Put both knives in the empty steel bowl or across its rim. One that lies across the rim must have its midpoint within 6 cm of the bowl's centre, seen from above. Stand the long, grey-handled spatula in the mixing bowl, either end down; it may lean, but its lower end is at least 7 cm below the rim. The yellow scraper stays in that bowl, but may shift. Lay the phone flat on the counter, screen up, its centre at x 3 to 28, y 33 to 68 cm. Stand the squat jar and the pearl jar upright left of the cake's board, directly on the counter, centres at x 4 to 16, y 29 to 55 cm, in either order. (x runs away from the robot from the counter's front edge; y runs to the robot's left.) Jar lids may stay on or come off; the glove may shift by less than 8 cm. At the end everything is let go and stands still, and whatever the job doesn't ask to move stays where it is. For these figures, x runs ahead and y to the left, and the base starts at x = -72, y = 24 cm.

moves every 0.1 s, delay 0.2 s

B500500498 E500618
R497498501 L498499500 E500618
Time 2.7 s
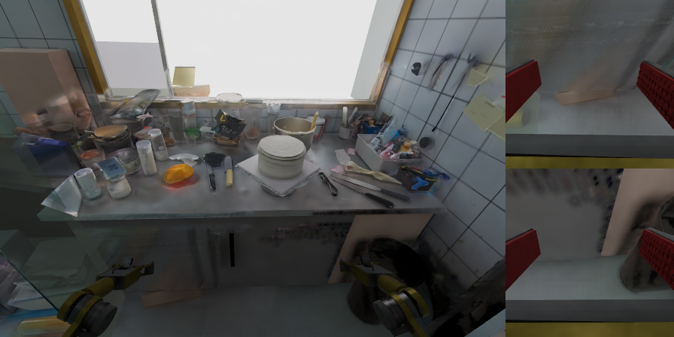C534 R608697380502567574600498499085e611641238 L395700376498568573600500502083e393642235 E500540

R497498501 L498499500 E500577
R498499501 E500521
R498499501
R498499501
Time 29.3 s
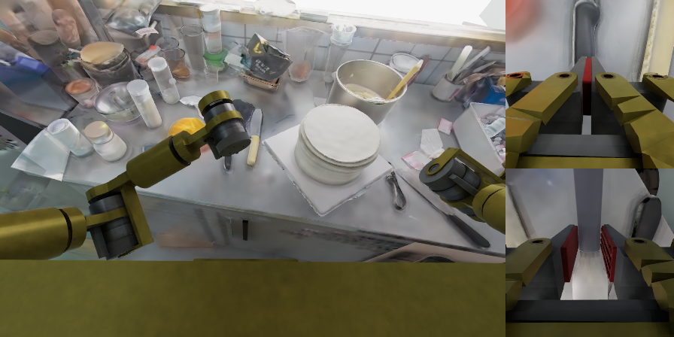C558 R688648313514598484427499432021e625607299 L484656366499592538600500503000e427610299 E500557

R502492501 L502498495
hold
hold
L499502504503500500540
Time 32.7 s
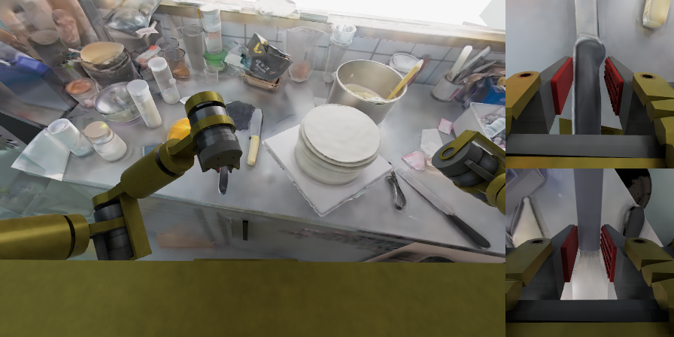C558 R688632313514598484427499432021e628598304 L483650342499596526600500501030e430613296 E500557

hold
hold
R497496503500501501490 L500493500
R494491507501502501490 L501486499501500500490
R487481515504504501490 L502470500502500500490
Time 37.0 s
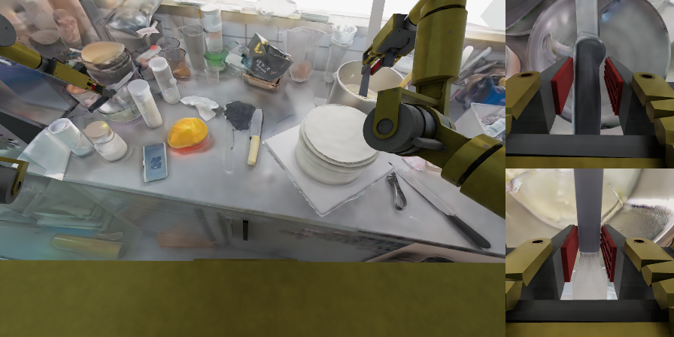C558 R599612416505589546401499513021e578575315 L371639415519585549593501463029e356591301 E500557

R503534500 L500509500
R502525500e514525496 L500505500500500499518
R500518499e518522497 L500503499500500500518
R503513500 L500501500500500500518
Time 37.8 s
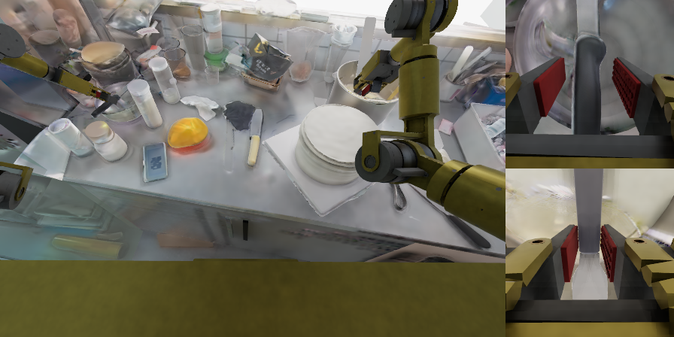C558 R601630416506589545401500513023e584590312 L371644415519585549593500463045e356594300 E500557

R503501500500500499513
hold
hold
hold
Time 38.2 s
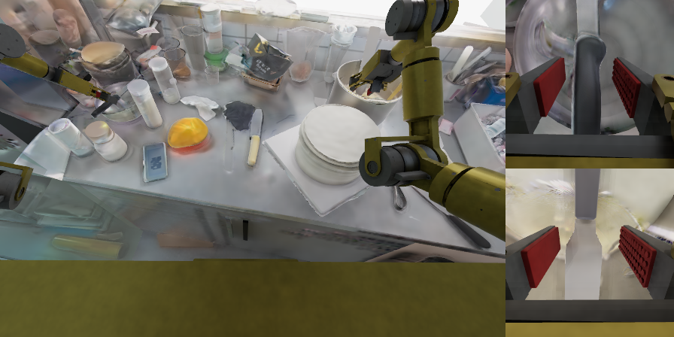C558 R602630416506589546401500514055e587592312 L371644415519585549593500463045e356594300 E500557

hold
R500494500 L500493500
R500489500 L500485500
R500475500 L500471496499498500500
R500463500e515480510 L501458494498496500500
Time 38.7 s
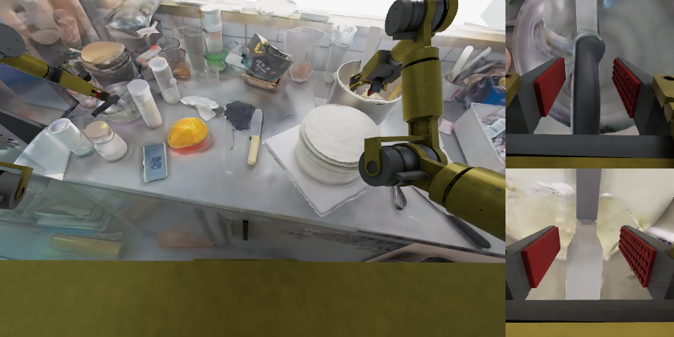C558 R602628416506589546401500514055e588590313 L371642415519585549593500463045e356592301 E500557

R500456501e517475512 L506459478495486499521
R504453501 L511466461492477499521
R501451498 L515476450489472499532
R499452494 L517483443487468499521
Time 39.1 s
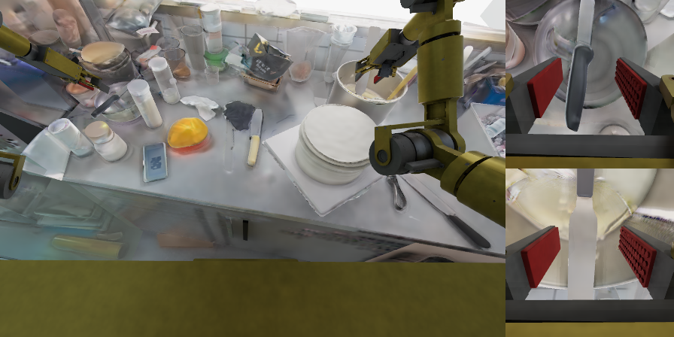C558 R602611416506589546401500513055e591581317 L372625405510589545599497484062e357589304 E500557

R497460481 L519496440487467499514
R496467470e505498501 L520506439488468499505
R494477463e505509499 L519511445489472498500
R496485458 L517512453490476498500e531519504
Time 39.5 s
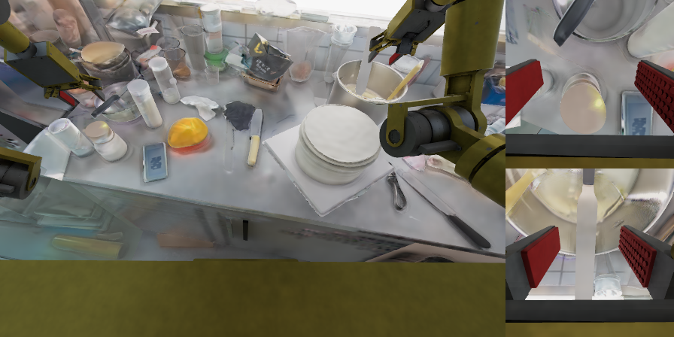C558 R600594408505589546401499513055e591573319 L379623379493596527593497536080e365592307 E500557

R494489460 L512509468493484499500e523513502
R494490463 L509505481496491499500
R495493474e505507499 L503502491499496500500
R497496485e510504501 L501501498
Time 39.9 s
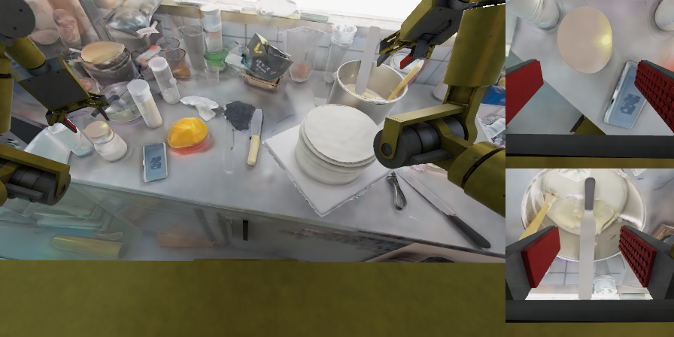C558 R599588391506589546401499514055e591577318 L384626364490598514581500559080e374597308 E500557

R501499493
hold
hold
hold
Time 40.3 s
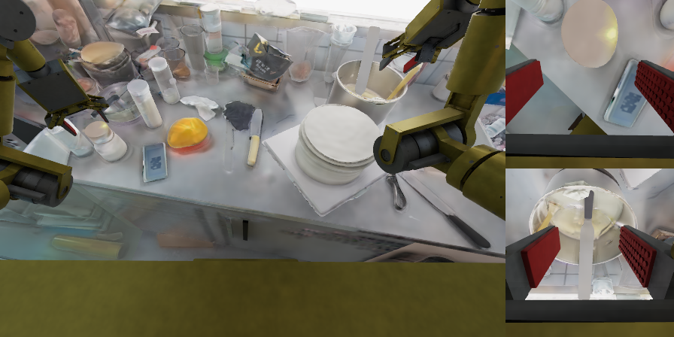C558 R597587387506588546401499513055e592579318 L384627363489598514580500559080e375598308 E500557

L500506500
L500513500
L501523500
L501531500
L496530504
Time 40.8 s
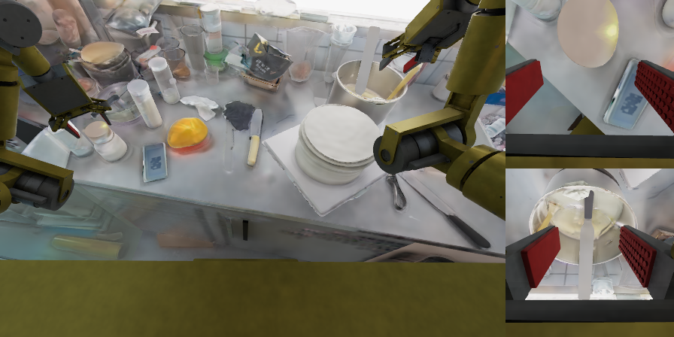C558 R597587387506588546401499513055e592579318 L385632364490598514580500559080e375601306 E500557

L493525508
L490522511
L489521512
L490517510
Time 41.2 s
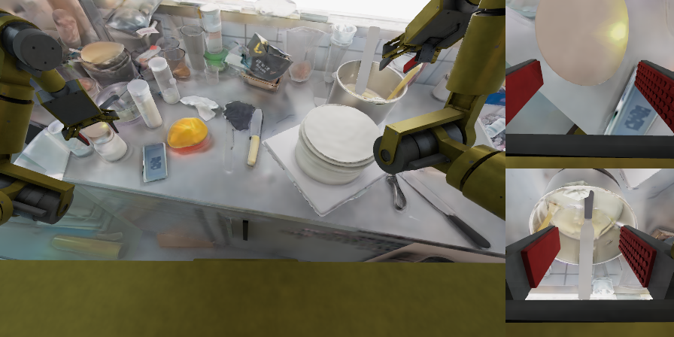C558 R597587387506588546401499513055e592579318 L383643367490598515581499559080e373606302 E500557

L492514508
L494510507
L495508505
L497505503499500500460
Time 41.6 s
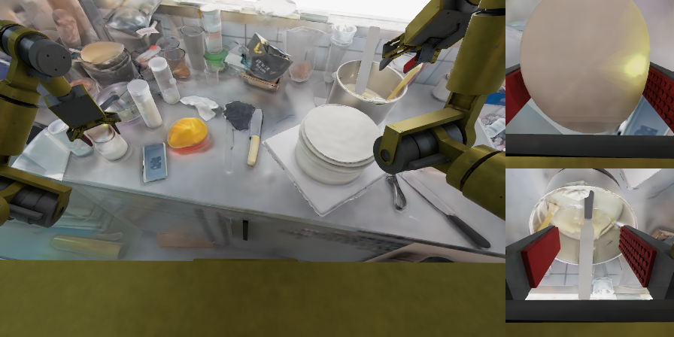C558 R597587387506588546401499513055e592579318 L380649371490598514581500559080e371606301 E500557

L499502501499500500460
L500501501500500500460
L500500500500500500460
L500500500500500500460
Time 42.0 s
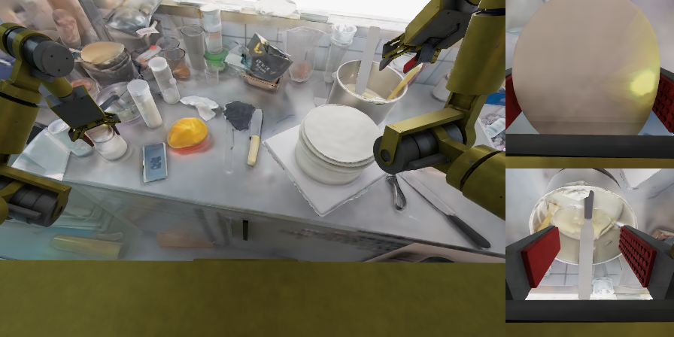C558 R597587387506588546401499513055e592579318 L379650372490598514581500559077e370606301 E500557

hold
L500494500
L500488500
L502476499
L504465500
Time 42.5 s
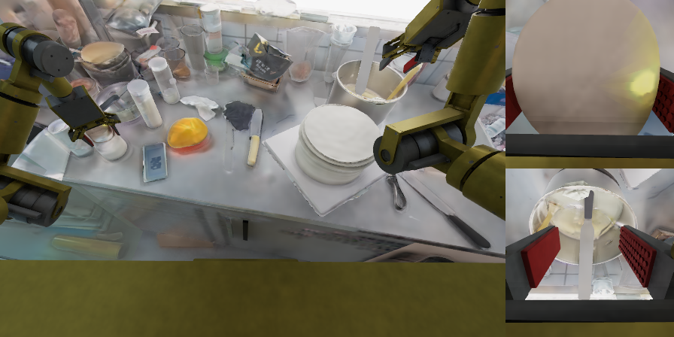C558 R597587387506588546401499513055e592579318 L379649371489599513581501559077e371605302 E500557

L519472497501505500490
L533482493501509500490
L549492489500513499490
L560497487500515499490
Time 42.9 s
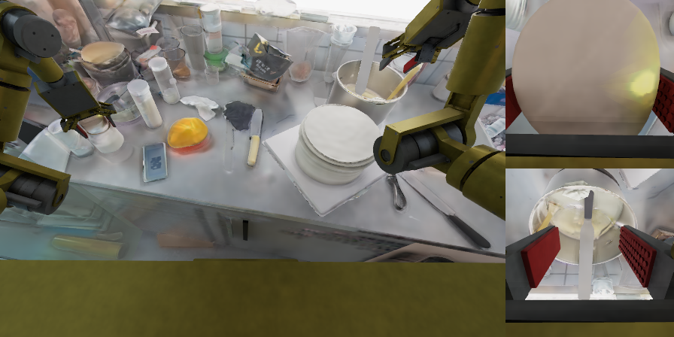C558 R597587387506588546401499513055e592579318 L385638370490599514584501554077e375601306 E500557

L565499485500516500490
L566500484500517500490
L566500484501517500490
L566499484501517500490
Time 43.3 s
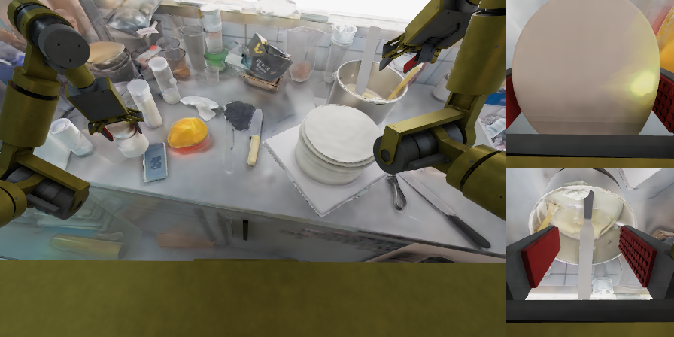C558 R597587387506588546401499513055e592579318 L412637363494599515594501533077e386603308 E500557

L566499484500517500490
L565499484500516500490
L554503486500514500490
L543506489500511500490
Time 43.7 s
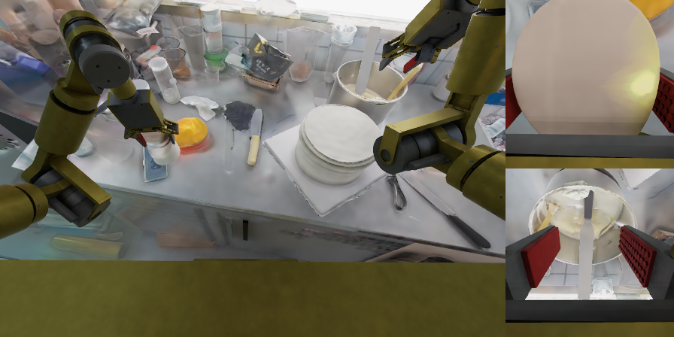C558 R597587387506588546401499513055e592579318 L439637356498599517600501509077e399605309 E500557

L524516494500506500490
L510525497
L502524498e487508495
L500519499e486505498
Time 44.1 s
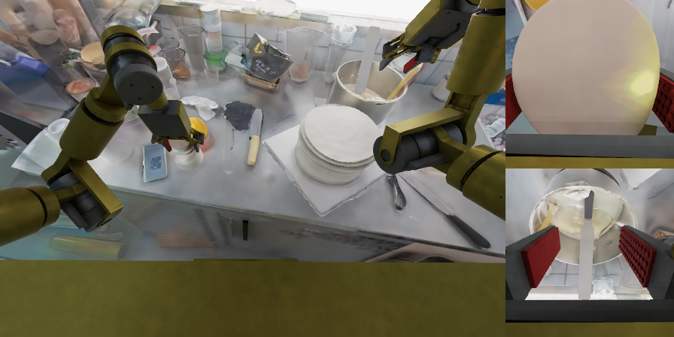C558 R597587387506588546401499513055e592579318 L452642354500598518600500499077e405606308 E500557

L498514500
L500511500
L500506500500500500514
L499503500500501500507
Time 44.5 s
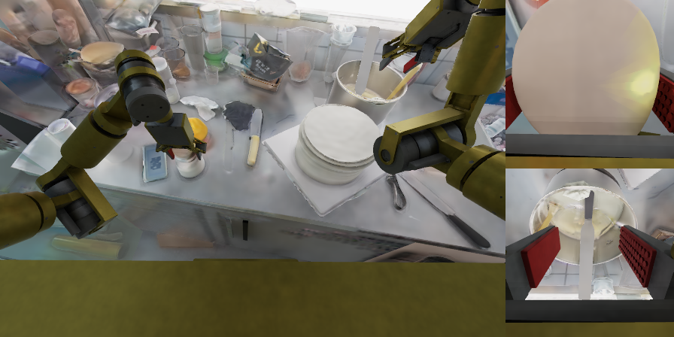C558 R597587387506588546401499513055e592579318 L452649353500599517600500499077e402609306 E500557

L500501500500500500506
hold
hold
hold
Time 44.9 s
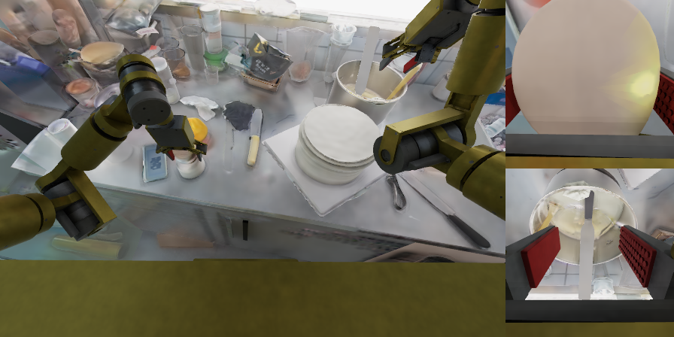C558 R597587387506588546401499513055e592579318 L451650353500599517600500499080e401609306 E500557

L500495495
L500491490
L500482482
L501474474
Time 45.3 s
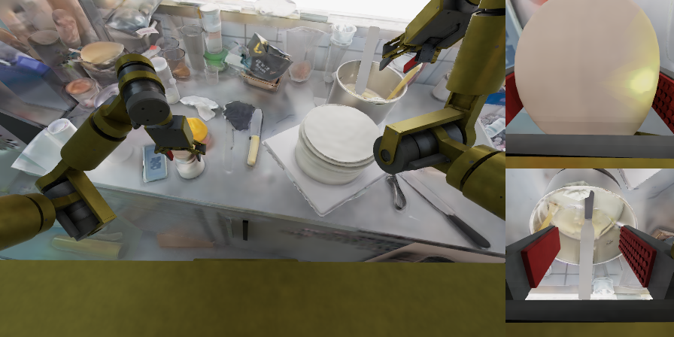C558 R597587387506588546401499513055e592579318 L451648351499599517600501499080e403609306 E500557

L502463479
L503455485e511476515
L513462496505501499500e506474516
L521472505510503499500
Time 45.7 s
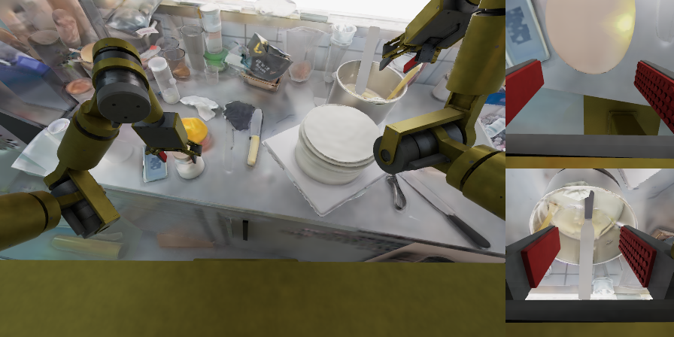C558 R597587387506588546401499513055e592579318 L451634342499599516600501499080e407606308 E500557

L538488514517503499488
L552498522523503498488
L559506523526505499477
L562510523527505499487
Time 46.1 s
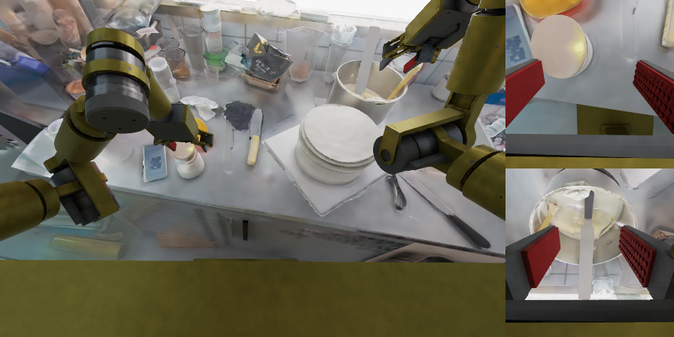C558 R597587387506588546401499513055e592579318 L466627348503591540600499496068e414604307 E500557

L559527513524506497490
L537525501515501498500e546556390
L534535499517501498500e521534373
R500498499e498492488 L525521496511500501500e505500407
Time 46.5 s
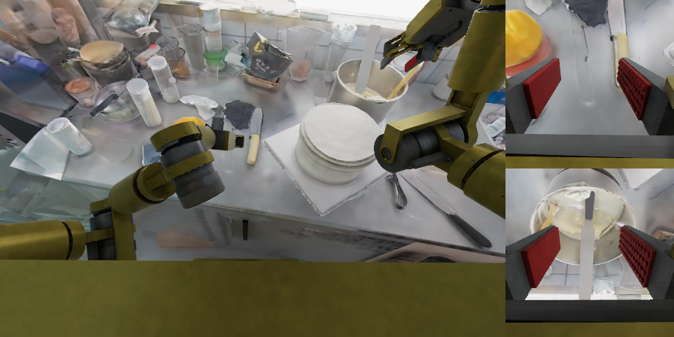C558 R597582388505589546401500512055e591573320 L486628357509575566599498489053e428615286 E500557

R500497500e498493491 L515534484505497504500e499488432
Re500496493 L522531493511498501500e492492445
R500503499 L517534489507500501500e489497464
R500506499 L508520494504501501500
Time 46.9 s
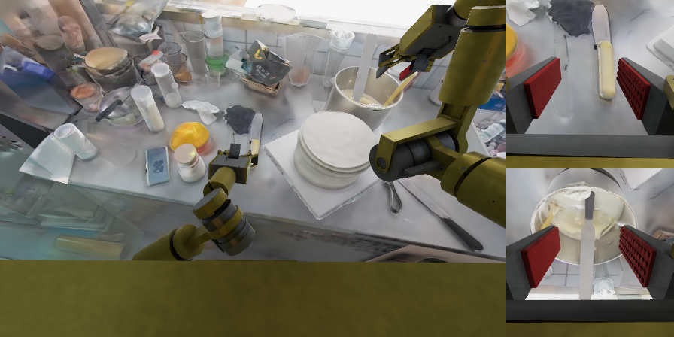C557 R598588386506589546401500514055e592579316 L499647355512561579599498486053e431631257 E500557

R500508500 L504509498
R500507500 L501502499
R500505500
R500503500
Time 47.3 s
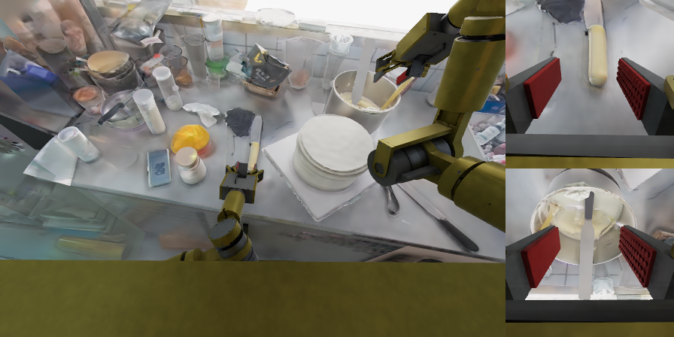C557 R597593386506589545401499514055e591583315 L500656353511558581599500487053e429635249 E500557

hold
hold
hold
hold
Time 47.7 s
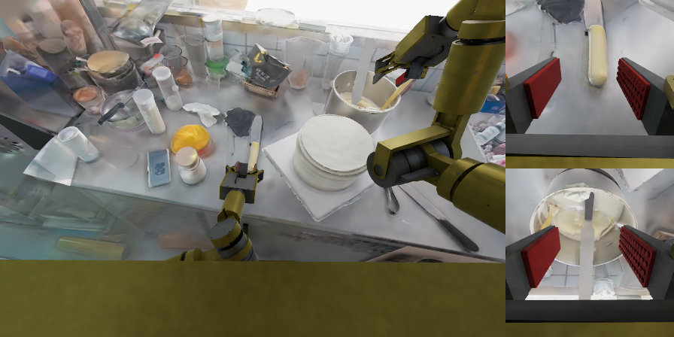C557 R597594386506589545401499514055e591584315 L500656353511558581599500487053e429635249 E500557

L504504504
L507508509
L508511510500501501500
L509510512
L506513516e504497503
L503516519e503497505
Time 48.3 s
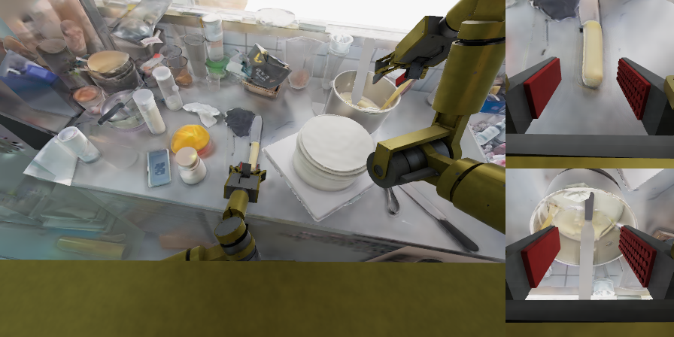C557 R597594386506589545401499514055e591584315 L503661357511558581599501486053e430635251 E500557

L502517518
L502515518
L501510514
L501507510
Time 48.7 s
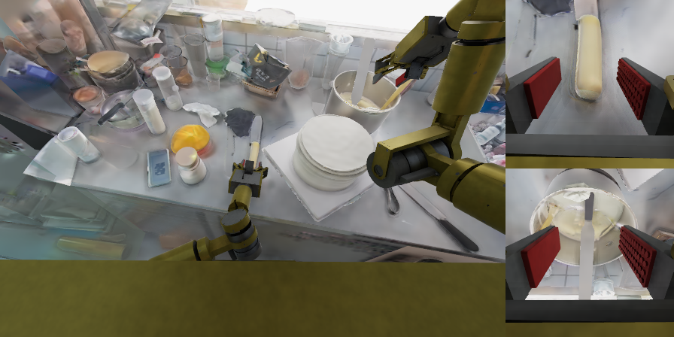C557 R597594386506589546401499514055e591584315 L505668364512558581599500486053e431633254 E500557

L501504506500500500460
L500501503500500500460
L500500501500500500460
L500500500500500500473
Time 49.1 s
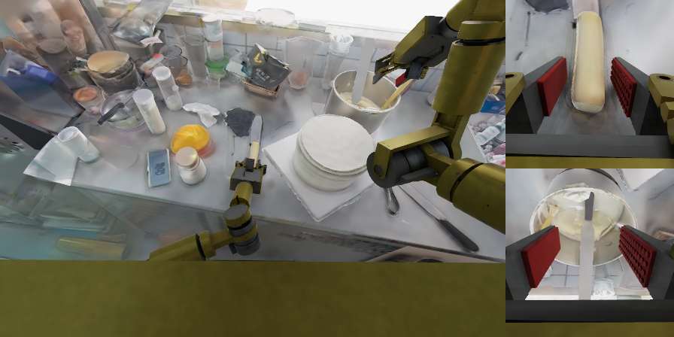C557 R597594386506589546401499514055e591584315 L505670367511558581599501486028e431633257 E500557

L500499500500500500473
L500499500500500500473
L499494496
L498488492
L492478491
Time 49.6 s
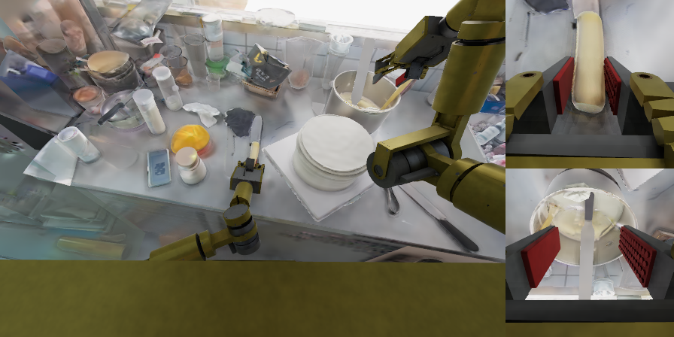C557 R597594386506589546401499514055e591584315 L505670367511558581599501486028e430633257 E500557

L486471491
L477460498
L470451504
L473441510500501499490
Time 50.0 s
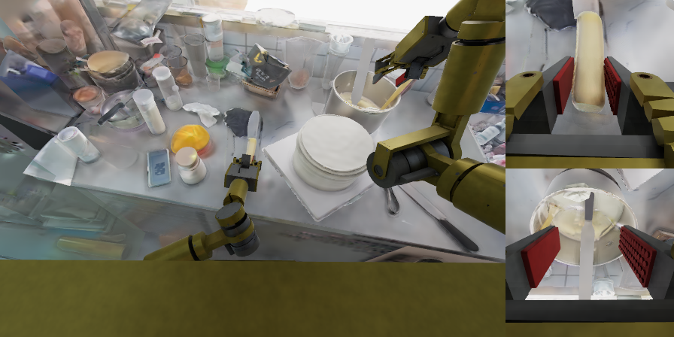C557 R597594386506589546401499514055e591584315 L499658364511558580599501485028e430633256 E500557

L480434515500502499490
L471441522501502499490e493489538
L459450527501502499490e479490544
L446464532
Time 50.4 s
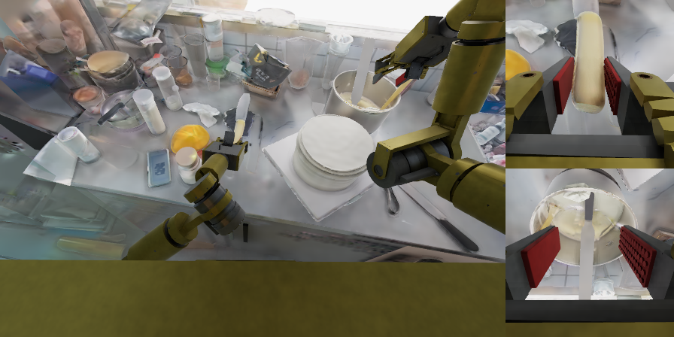C557 R597594386506589546401499514055e591584315 L487634370514558580599500483028e428632263 E500557

L440475533501501499490
L437482532501502500490e449494529
L436485531e443492530
L432484530501501500490
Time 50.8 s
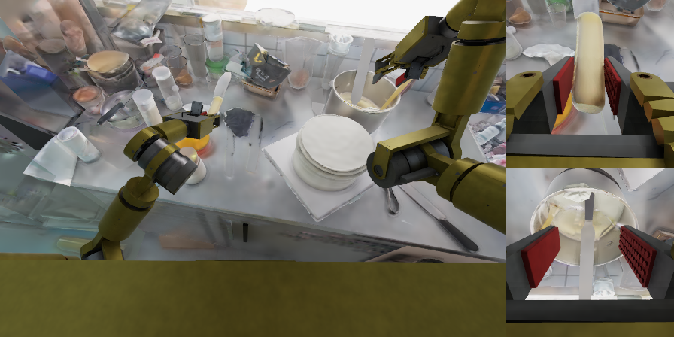C557 R597594386506589546401499514055e591584315 L464623382517558579598500479028e415629276 E500557

L432487526
L429490520500501500490
L429492514
L427495508500501500490
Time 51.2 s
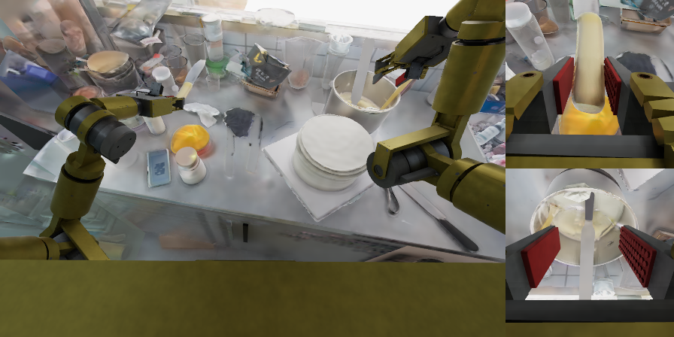C557 R597594386506589546401499514055e591584315 L436619393519558579597500477028e400626282 E500557

L428496502
L430503497500501496490e526496501
R500502500 L430501498
R500502500 L433506499
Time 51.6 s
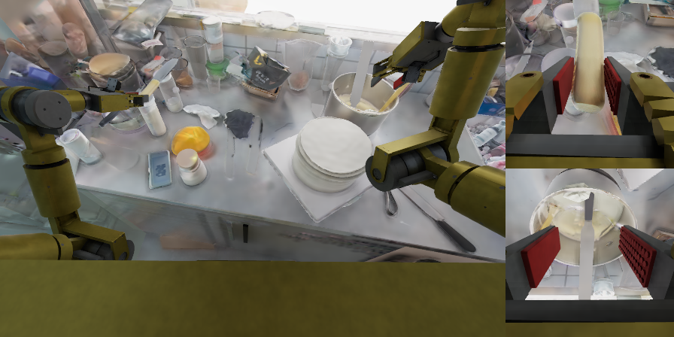C557 R597597387505589545401499513055e592586316 L406621395521558579597499474028e403627279 E500557

L439513499500501501490
L460531501
L478546502
L493554500
